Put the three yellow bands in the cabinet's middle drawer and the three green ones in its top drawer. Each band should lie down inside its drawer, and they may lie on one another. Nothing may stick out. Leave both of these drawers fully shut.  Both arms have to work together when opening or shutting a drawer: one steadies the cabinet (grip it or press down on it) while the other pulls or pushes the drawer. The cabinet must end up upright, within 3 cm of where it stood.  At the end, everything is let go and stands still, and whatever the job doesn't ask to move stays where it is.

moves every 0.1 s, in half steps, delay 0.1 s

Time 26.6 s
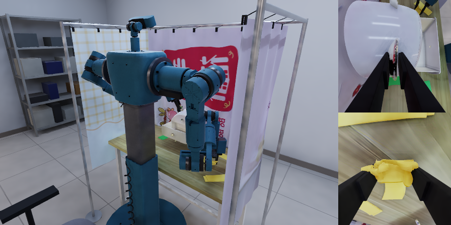C520 R565680514498600500400498497049e542637452 L522624606541585466437499422012e431604626

R492436600504502512500
R490438597503502510500e537466600
R488436596503502510500e543460595
R493440580505504511500
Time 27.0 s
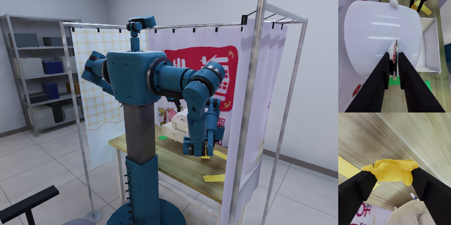C520 R562665536487599501401487499049e548631477 L522624606541585466437499422012e431604626

R492442569510506511500
R494462541519514511500
R497480517525522510500e511516463
R496486506525524510500e511522445
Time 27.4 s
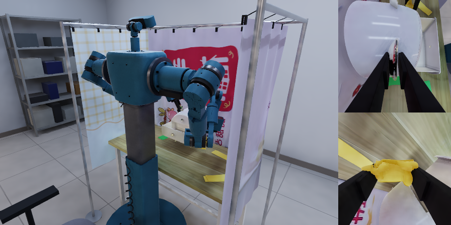C520 R560655549479597513402478505049e550627486 L522624606541585466437499422012e431604626

R501488502525522510500
R499486503526522512500
R496486502525524510500
R496486502525524510500e481522436
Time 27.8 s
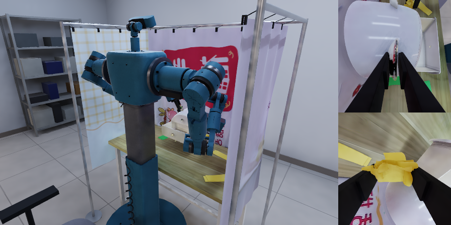C520 R560651550476590536406469516049e548632475 L522624606541585466437499422012e431604626

R494486501526522512500e484522428
R498488496525522510500
R498486496525524510500
R496486496523522511500
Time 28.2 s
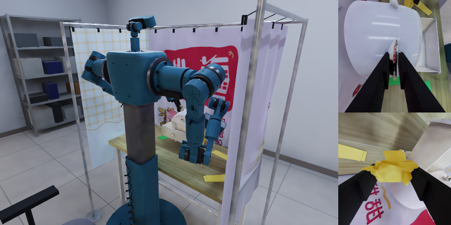C520 R560648551478580555412459524049e543636463 L522624606541585466437499422012e431604626

R496484496520520513500e469508437
R492470484498504519500e544500489
R492460470479488521500
R498448474479484520500
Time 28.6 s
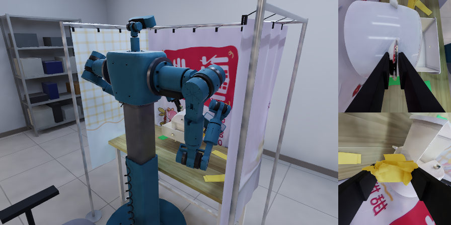C520 R557643548473573563422445530049e541637457 L522624606541585466437499422012e431604626

R499450471479484520500
R497450477479486520500
R493452481479486520500e569466562
R479446493480490519500e553466556
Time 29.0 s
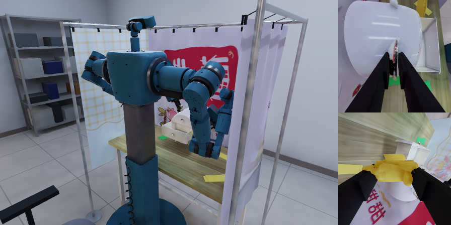C520 R556634542456577547427439531049e555633471 L522624606541585466437499422012e431604626

R468444503483496515500
R462454517491500509500
R462466526496504504500e517484521
R470476521e526488503
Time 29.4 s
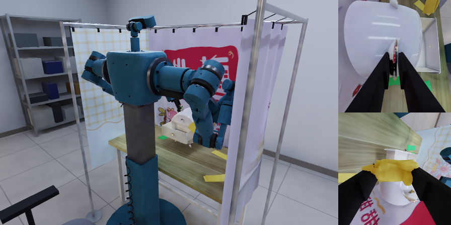C520 R548622543445576536434435537049e562626484 L522624606541585466437499422012e431604626

R482488513497502499500
R482488513
R482488513498502501500e513492504
R479490515e516492501
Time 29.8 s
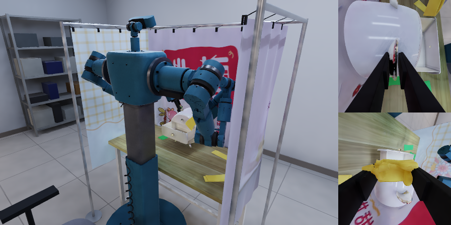C520 R543619546445576535435435539049e564624486 L522624606541585466437499422012e431604626

R479496513496502497500
R478496513496504497500
R476496514497502499500
R478500513494502496500e512492505
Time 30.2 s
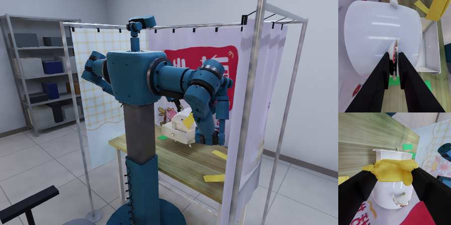C520 R539618549447577535435437542049e565623488 L522624606541585466437499422012e431604626

R478504513495502494500e518490504
R479508513495500494500
R479508511493500495500
R477508512495502494500
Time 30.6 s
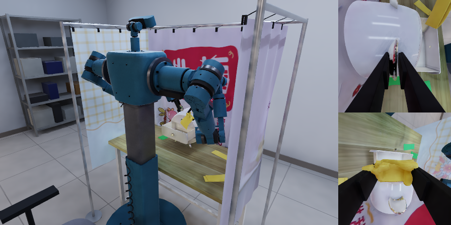C520 R535618551450580532434440545049e566621490 L522624606541585466437499422012e431604626

R478508513495502494500e509490509
R478508513494500492500e516486510
R480510510494500492500
R479510511495500494500
